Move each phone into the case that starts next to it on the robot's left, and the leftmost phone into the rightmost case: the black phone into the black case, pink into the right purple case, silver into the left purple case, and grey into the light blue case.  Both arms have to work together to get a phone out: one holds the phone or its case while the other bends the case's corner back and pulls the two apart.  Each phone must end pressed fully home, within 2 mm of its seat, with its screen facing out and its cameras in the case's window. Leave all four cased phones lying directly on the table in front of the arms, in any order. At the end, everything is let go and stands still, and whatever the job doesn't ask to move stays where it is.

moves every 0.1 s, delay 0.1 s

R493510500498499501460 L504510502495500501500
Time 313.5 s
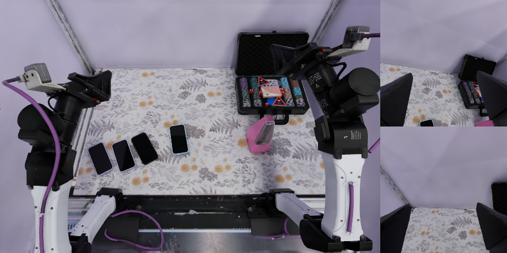C560 R565598367471478593587534535087 L441611358514484598586453480088

R486519499496498502460 L509520505491501502500
R474537499492496504460 L516536509483501504500
R468546498490496506460 L519548512477501507500
R463555498488496508460 L521561515471500509500
R461558499487497509472 L520567515468499511500
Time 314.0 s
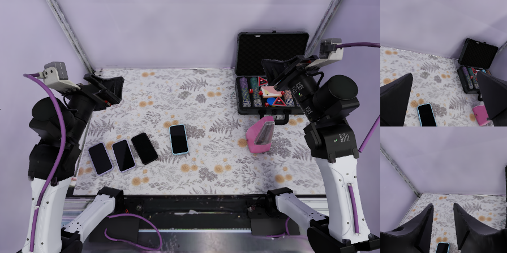C560 R552614366461490592583540539006 L449626362520505598587453485088

R459559500487498511494 L520566512468499511500
R458558501488499512500 L521562509468499510500
R458556501488500513500 L521559508469499509500
R458553501489500514500 L523557507469499508500
R458550502489499515500 L523558507469499507500
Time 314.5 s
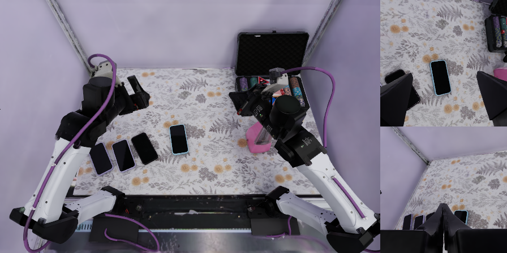C560 R534643364453508588577553536000 L459655369518549585593464500088

R455551504489499516500 L525554506470499507500
R452553504488498516500 L526554507470500506500
R450553502488497517500 L529554507469501506500
R451547502489497517500 L531555507468501505500
R453541502490497517500 L533554506468502505500
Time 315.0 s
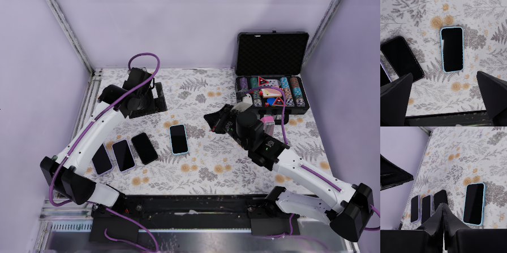C560 R513676362445525580569567527000 L470686374508586551598482513088

R457532502492497517500 L534554505468502505500
R460526502493497517500 L533554503468503505500
R468515501496498515500 L531550501469502505500
R473506500497498514500 L529547499470502504500
R478501499499498512500 L521542495477501503500
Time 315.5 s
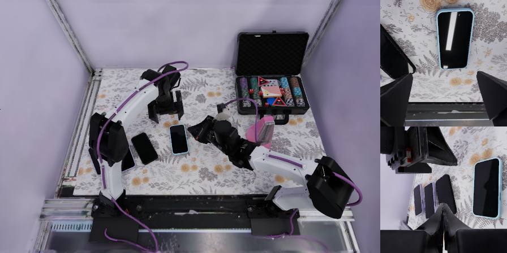C560 R500693362440531574562576518000 L481712380500599513599498515088

R480501499499498511500 L514539491484501502500
R486500499500498508500 L508532488491500500500
R491497499500499506500 L506528490496500499500
R495492499502499506500 L505525492
R496490499502499505500 L506520495
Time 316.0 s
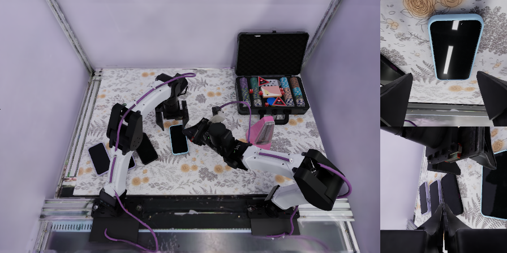C560 R496696362438529572557580517000 L483728378497600498599503514088

R496491499502499505500 L507509498
R497493499502500504500 L507504498
R497494500502500503500 L506501496
R498497500 L505500495
R499498500 L504500493
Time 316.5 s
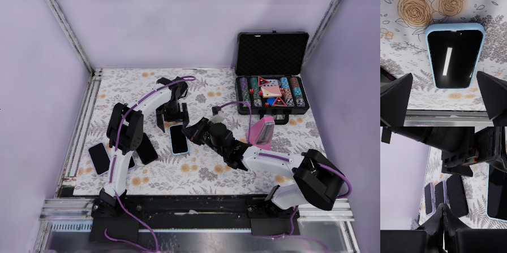C560 R495694362436525572554582519000 L483730379499600501599501514088

L504500493
L503500493
R501502500 L502500494
R501502501 L500500496
R501502501 L498500497
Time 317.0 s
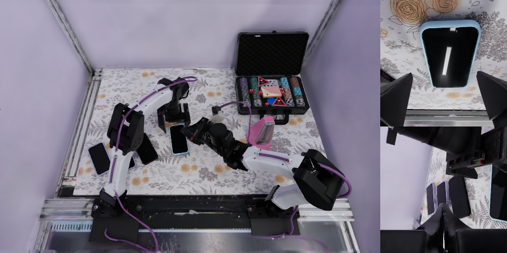C560 R495693362436525572553582520000 L485730378500600500599500514088

R501502501 L498500498
R501502501 L498500498
R501502501
hold
hold
hold
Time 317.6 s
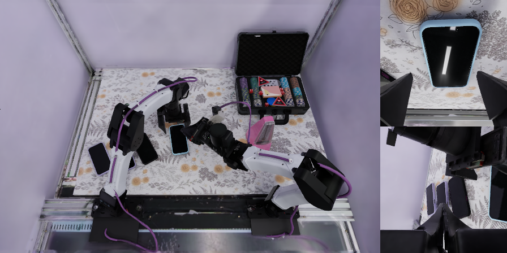C560 R495693362436525573554582519000 L485730378499600500599501514088

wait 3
L503507501500499499500
L507514500500498497500
L508517501500497497500
L511517503501497496500
L511511506502498496500
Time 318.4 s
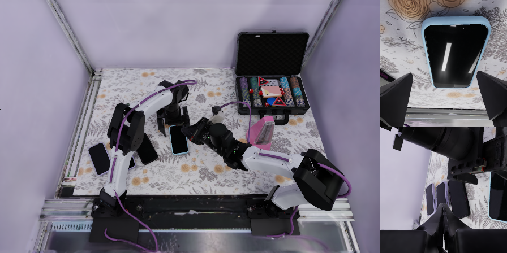C560 R495693362436525573554582519000 L485734376499600496599501517088

L510508507502499497500
L508506506502500497500
L507505505
L506503505
L506503504
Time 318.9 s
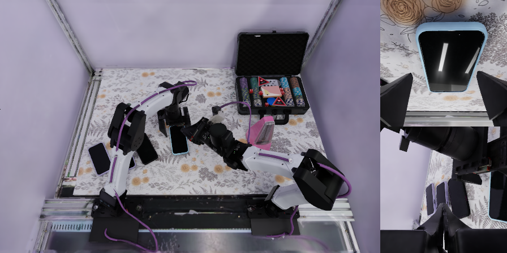C560 R495693362436525573554582519000 L486735376501600497598499518088

L505503504
L503502502
L502502501
hold
hold
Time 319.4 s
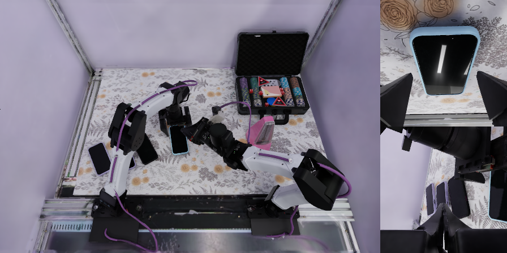C560 R495693362436525573554582519000 L487735377503600499598497517088

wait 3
L500501502501500500500
L502503504502500499500
L502507504
L502511503
L501513502500500500500
L500515500
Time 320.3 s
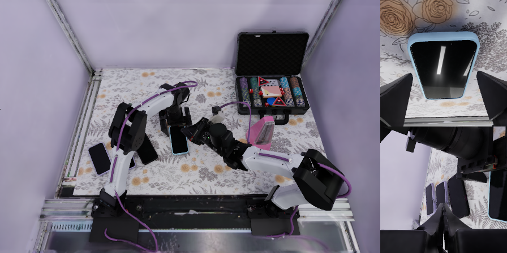C560 R495694362436525573554582519000 L487738378503600499598497517088

L500510501
L500505501
L501500503
L501499503
L502499503
L502499503
L502499503
L502499503
L502499503
L501499503
L502499503
L502499503
L501499503
L501499503501500500460
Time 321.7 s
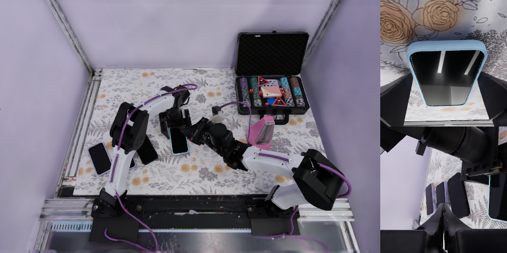C560 R495694362436525573554582519000 L487741377503600498598498517088

L501499503501500500460
L501499502501500500460
L501499502501500500460
L501499502501500500460
L501499502501500500460
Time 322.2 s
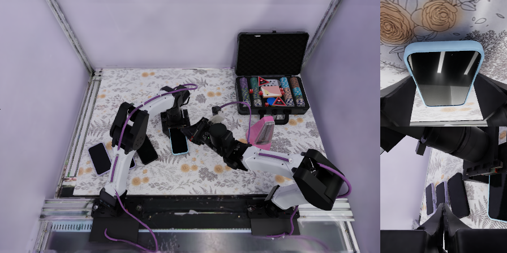C560 R495694362436525573554582519000 L487741377503600498598497517075

L501488502
L501477502
L504459510504504495490
L506441517507509491490
L507433524511515485490
L506430528513521481490
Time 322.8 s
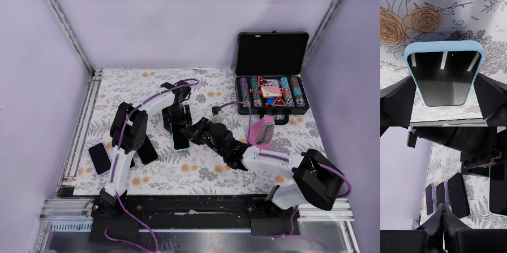C560 R495694362436525573554582519000 L491734383509599505599491512075

L506430529514524478490
L505427532516524476490
L506429530516523477490
L507434524516523478490
R505505510 L507442518513520481490
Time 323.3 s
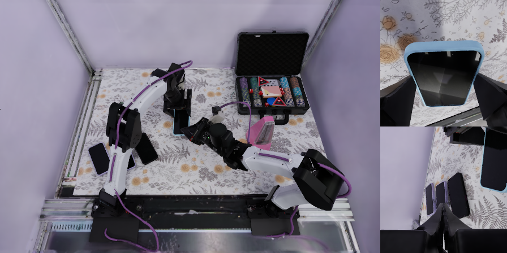C560 R495694362436525573554582519000 L494720395531594514595471489075

R510509519501500502500 L506450513511518484490
R506514529 L504459509508514487490
R500512534502499503500 L502468506506511490490
R489502527504497504500 L500480501502508493490
R483489520506496505500 L498487499501506495490
